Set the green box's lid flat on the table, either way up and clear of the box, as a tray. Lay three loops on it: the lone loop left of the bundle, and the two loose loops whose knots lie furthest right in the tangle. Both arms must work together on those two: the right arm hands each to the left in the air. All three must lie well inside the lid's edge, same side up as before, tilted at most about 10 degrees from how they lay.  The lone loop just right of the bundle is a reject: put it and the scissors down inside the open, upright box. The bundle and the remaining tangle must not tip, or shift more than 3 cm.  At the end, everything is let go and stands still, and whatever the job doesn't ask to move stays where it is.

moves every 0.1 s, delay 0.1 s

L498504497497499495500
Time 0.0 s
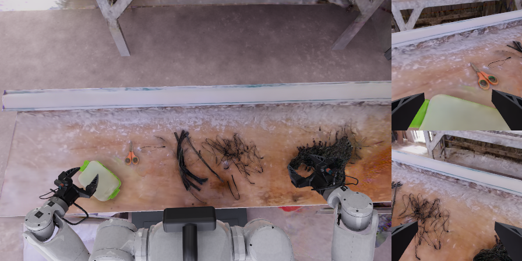C570 R599749309468559574592500540089e595717187 L396779308530556577593499464090e430764205

L495507494494497490495
L489514488489495481485e474485491
L486519484485493474487e465479489
L482527478480492470480
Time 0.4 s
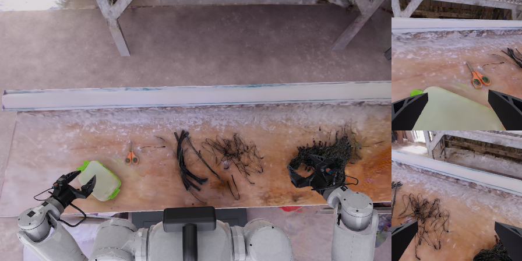C570 R599749309468559574592500540089e595717187 L394783305538556573592475471079e424761204

L483526478479492467486
L481526478479491466479
L480526479480491467486e456468503
L482526478480492469483
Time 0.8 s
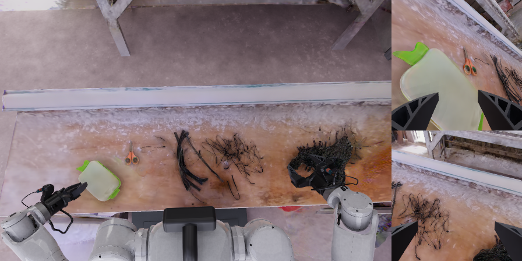C570 R599749309468559574592500540089e595717187 L387792297557551564571429494054e409753204

L483527477479493470490
L489523484483494475486
L493522488485496482490
L501515497492498490494
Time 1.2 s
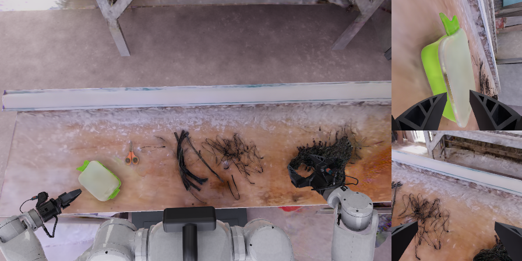C570 R599749309468559574592500540089e595717187 L382801291570540560536409519035e394741209

L505511502496499496500
L505505505e496496503
L502502502e495494502
L500502497
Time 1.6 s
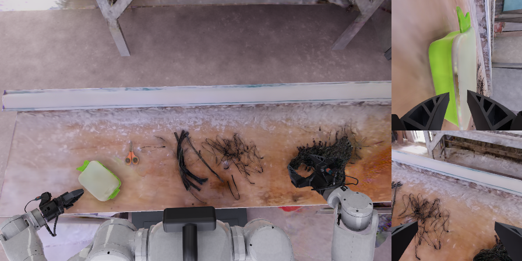C570 R599749309468559574592500540089e595717187 L384804291571538559529407524031e391738212

L500501498
hold
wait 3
L505501504500501501500
L510502508500502501500
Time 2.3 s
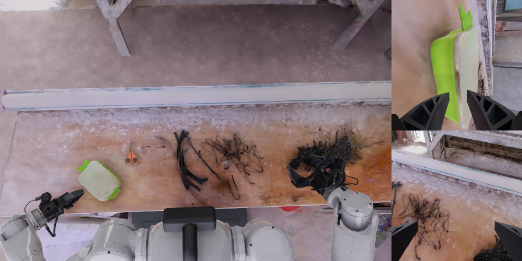C570 R599749309468559574592500540089e595717187 L384805291571539558530408525031e390738213

L512501510
L512500511e498496500
L509499508e495492500
L507501502
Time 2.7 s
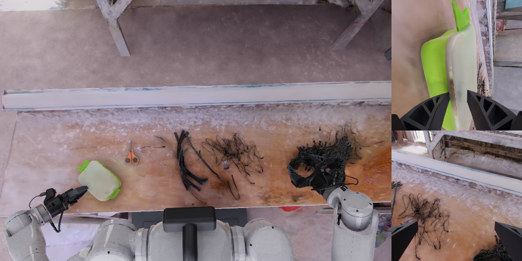C570 R599749309468559574592500540089e595717187 L388805295572539558531408524031e390738212

L503501500
hold
L500498500e492487502
L500497499e490483503
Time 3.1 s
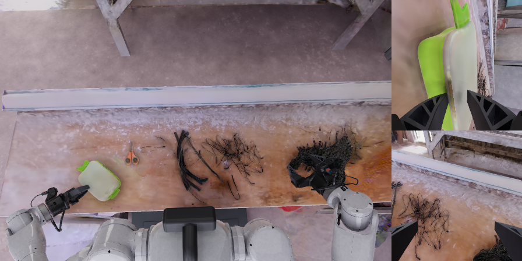C570 R599749309468559574592500540089e595717187 L389805296572539558531408523031e389736212

L500497496
L501495497
L500495500499500500469
L500496500500500499469e492485504
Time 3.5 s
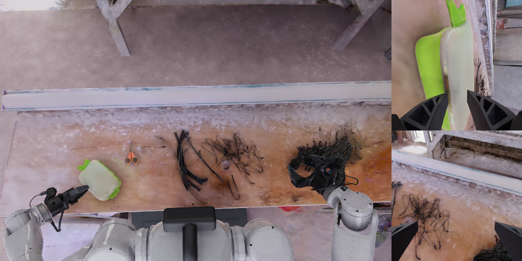C570 R599749309468559574592500540089e595717187 L389803295572540557531408524025e387731213

L500497500500500499483e490483506
L500501496498501501491
L501496497499500501492
L502490499499500501492e495482499
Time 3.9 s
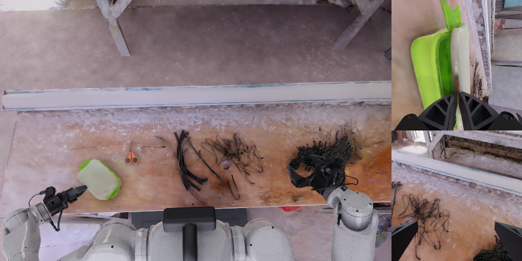C570 R599749309468559574592500540089e595717187 L389801296572539558531408524010e384726214

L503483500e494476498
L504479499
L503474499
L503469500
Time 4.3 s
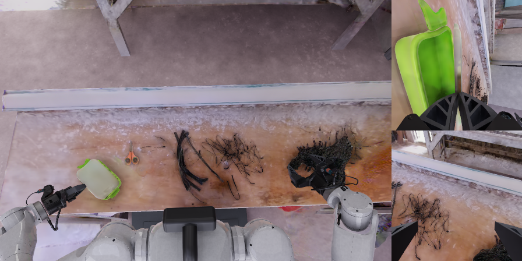C570 R599749309468559574592500540089e595717187 L390793296572540557531408525008e383720211

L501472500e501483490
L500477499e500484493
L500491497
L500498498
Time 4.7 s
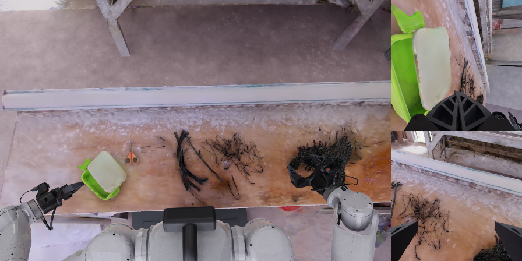C570 R599749309468559574592500540089e595717187 L390783297572540557531408524000e384715208

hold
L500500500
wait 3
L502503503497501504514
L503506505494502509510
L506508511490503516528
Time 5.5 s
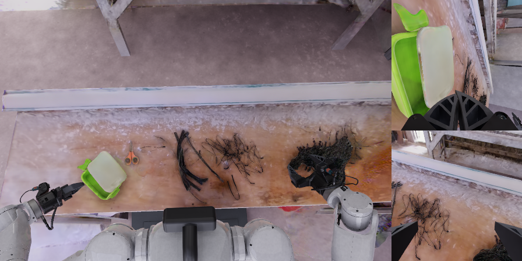C570 R599749309468559574592500540089e595717187 L390785297570545555535411527007e384713207

L508514513485504521520
L512515514483506523533
L512517514482506524523
L513519514485505520525
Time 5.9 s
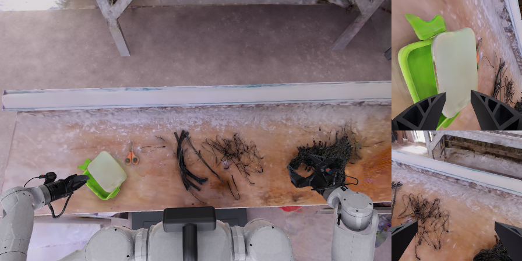C570 R599749309468559574592500540089e595717187 L392791302555573540560432542045e382707210

L515521515488505516514
L514516510495504507508
L509512505
L503507502e500510501
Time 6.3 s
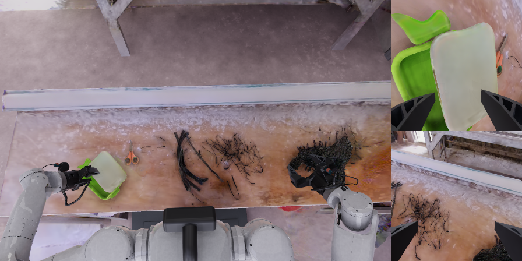C570 R599749309468559574592500540089e595717187 L397798306542586528573450547065e379707217

L501502502e501510499
L499498505
L498498503
L498499501
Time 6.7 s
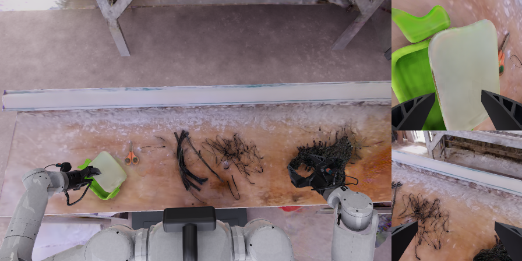C570 R599749309468559574592500540089e595717187 L398799307542586527573450547065e379709218

L499499501
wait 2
L502506503500499500500
L506513506499498500500
L509516505
L510516504e499511507
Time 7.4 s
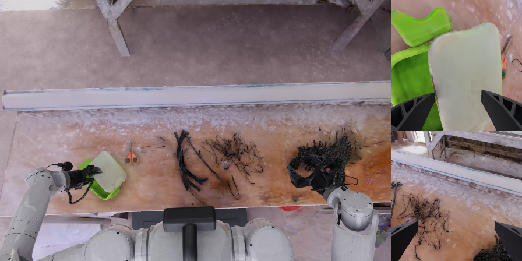C570 R599749309468559574592500540089e595717187 L398802308541587528572450548065e379709219

L508512503e501513502
L507504507
L504500506502500500500
L503500502501500499500
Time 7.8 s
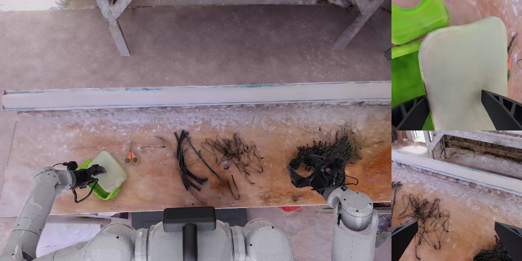C570 R599749309468559574592500540089e595717187 L401806310541587528572450548065e378712221

L502496500504500493491
L499495499507500489491
L494496496509499487484
L494496497509499486488
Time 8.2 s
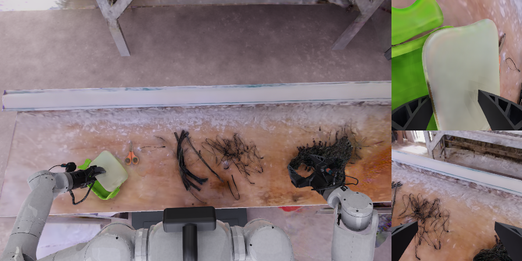C570 R599749309468559574592500540089e595717187 L401805310551579534566439543055e379714220

L493497497509499485482
L494497497510500485488
L494498497509500486483e494493517
L495498499508499487488e491488527
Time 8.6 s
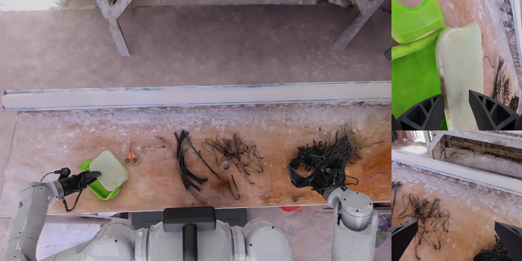C570 R599749309468559574592500540089e595717187 L400802309566560545550420533033e379716220

L497501495506501489470
L498503494505501490476
L498498499504501493489
L499495502503501495491
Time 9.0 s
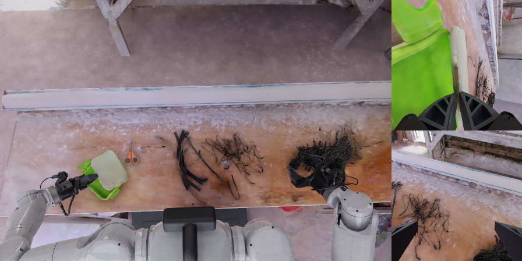C570 R599749309468559574592500540089e595717187 L399802308575543550536410524010e377713230

L500492503503500496492
L500491503503500498492
L500494502e499493506
L501499498e499495505
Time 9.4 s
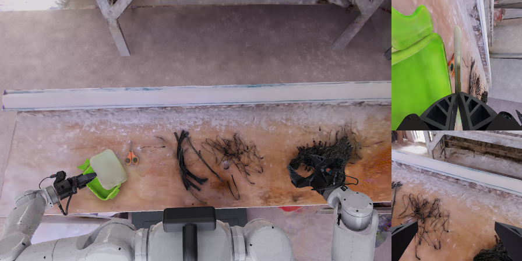C570 R599749309468559574592500540089e595717187 L398799309577538552532407520008e376713233

L501501497
hold
hold
hold
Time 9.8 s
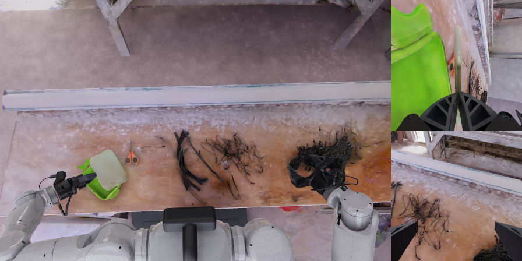C570 R599749309468559574592500540089e595717187 L398799309577538552532407520008e376712234

hold
L501489500502497496494
L500479500504495493494
L497468505506490490494
L493458513509486487494
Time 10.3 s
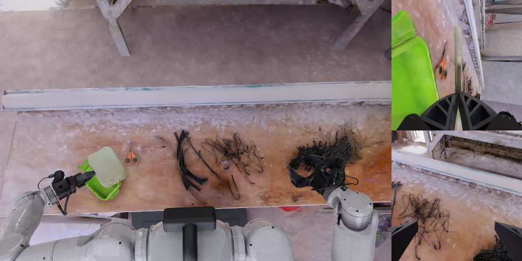C570 R599749309468559574592500540089e595717187 L398792310576530557525405518008e376712232

L486465535511485488494
L481481550509485491494
L480491561504490497494e498517528
L479494564501494500494e505535519
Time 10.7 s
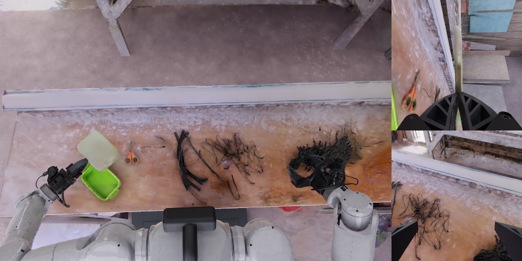C570 R599749309468559574592500540089e595717187 L392782324566513574507401511008e377716230

L477496570495500507494
L477502575488506514494e509535551
L480515567487510517494e508515574
L484532557485512518494e512503595
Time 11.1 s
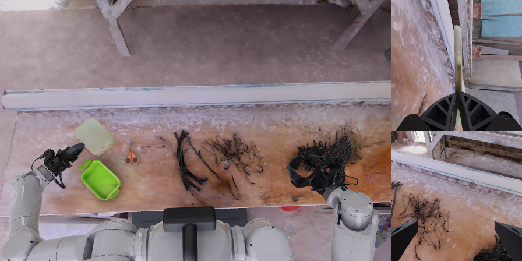C570 R599749309468559574592500540089e595717187 L386786341565524572514403520008e379726239

L487539544487510516494e516505588
L488537537491509514494e521510581
L487529532493507514494e521509567
L491521526495505512494e518507549
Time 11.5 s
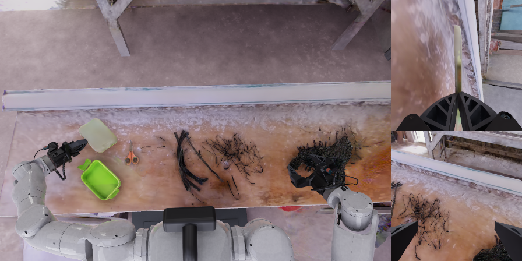C570 R599749309468559574592500540089e595717187 L383801348567539563526408530008e382731256

L497510518499502507494
L500517503498500504494
L499520499495500505494
L498524495492501507493
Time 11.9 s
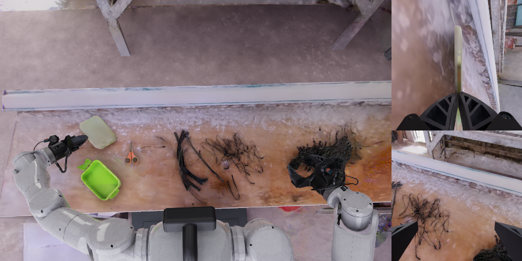C570 R599749309468559574592500540089e595717187 L381806353564548560535412533009e387733267

L499520495492501508492
L500518495492501508492
L501511495495501505491
L501508496497501503491
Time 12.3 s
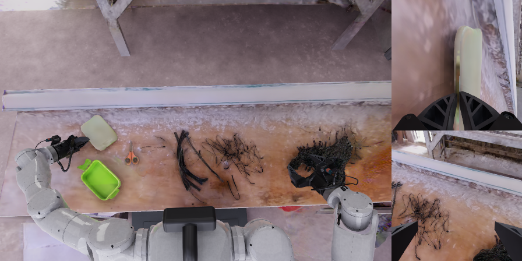C570 R599749309468559574592500540089e595717187 L380812353559559555543419540011e387732267

L501506496498500501514
L501505497498500501513
L501503498499500500510e499495503
Le499495504
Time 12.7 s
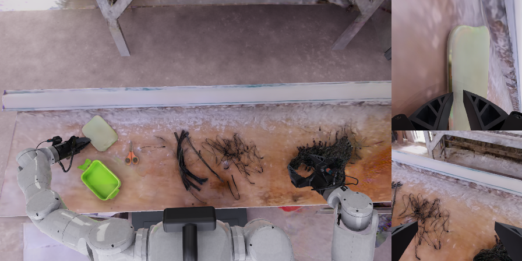C570 R599749309468559574592500540089e595717187 L380814352558561554544421542022e386731266

hold
L500498501
hold
hold
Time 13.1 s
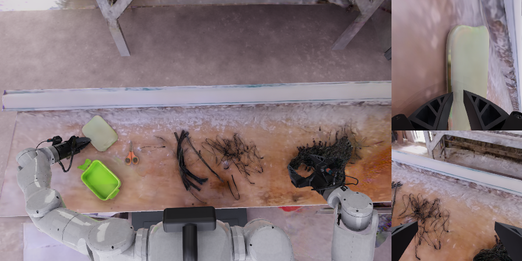C570 R599749309468559574592500540089e595717187 L380814352558562554545421542023e386731267

hold
hold
hold
hold
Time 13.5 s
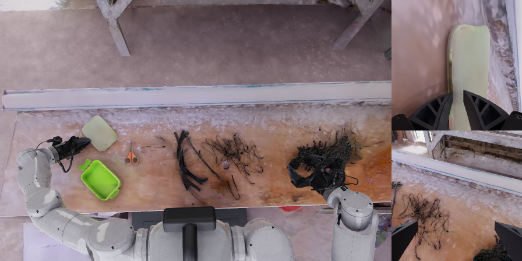C570 R599749309468559574592500540089e595717187 L380814351558562554545421542023e386730267

hold
L497500498
L495500495
L491499492
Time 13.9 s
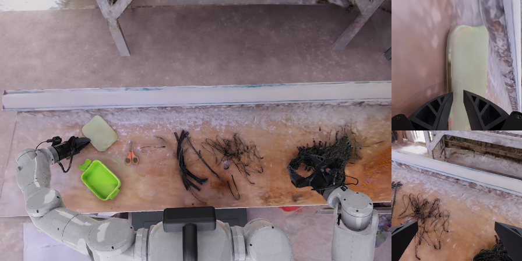C570 R599749309468559574592500540089e595717187 L380814351558561554544421542023e385730266

L488497489
L496488487498502505500
L507478488497505509500
L534477487496511517500
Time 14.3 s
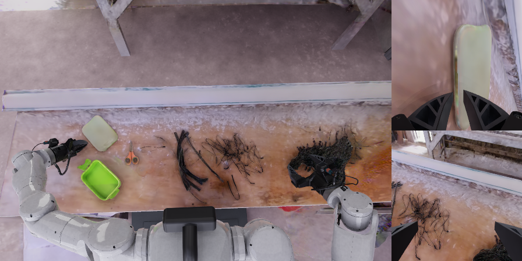C570 R599749309468559574592500540089e595717187 L378811347556565551549424543023e382725262

L554487485495516526500
L572491484493520529508e491470475
L574492485493521530508
L573493488494521530508
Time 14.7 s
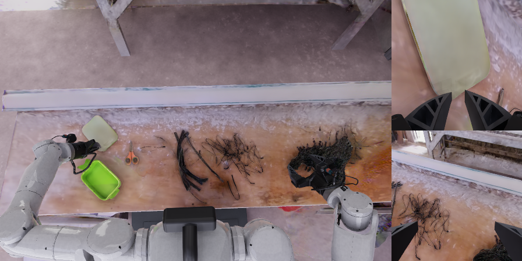C570 R599749309468559574592500540089e595717187 L397809341536587533581453535028e377713251

L574494489494520529500
L566498491495518523500
L558502493495516519500
L535510497497510512500
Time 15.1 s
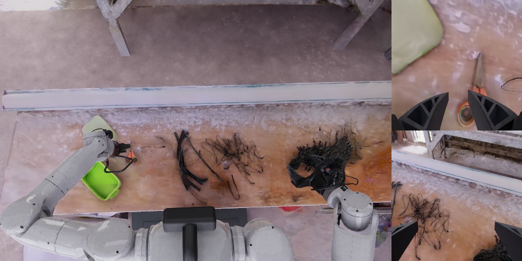C570 R599749309468559574592500540089e595717187 L421808336505598519598492515033e379716259

L523513501499506505500e511519517
L505509501499501503500e505512505
L503506498
L500502499
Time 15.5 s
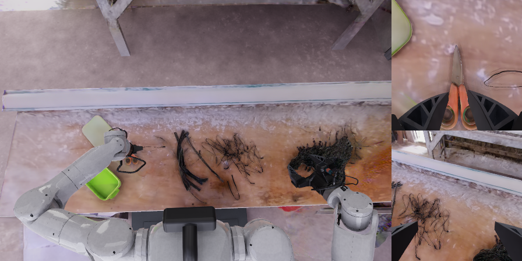C570 R599749309468559574592500540089e595717187 L429811336499598517600500509033e383722266

hold
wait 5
L500505500
L501510501
L501513501
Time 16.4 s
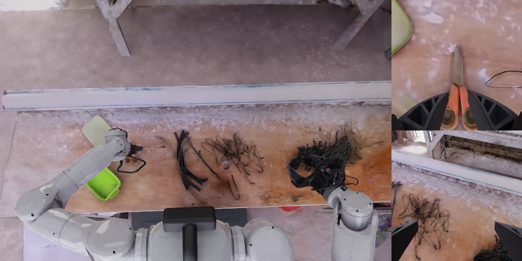C570 R599749309468559574592500540089e595717187 L429812336498599517600500509033e383723267

L501513501
L501510500
L501507500
L501504500
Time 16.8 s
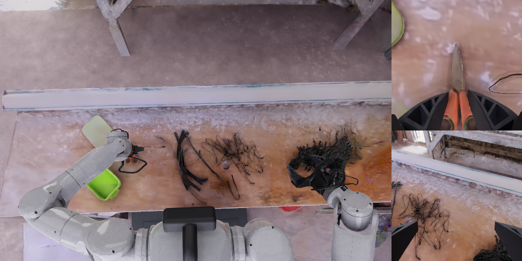C570 R599749309468559574592500540089e595717187 L429817337498599517600500509033e384725268

L500502500
L500501500501500499467
L500501500501500500467
L499501499500500500480
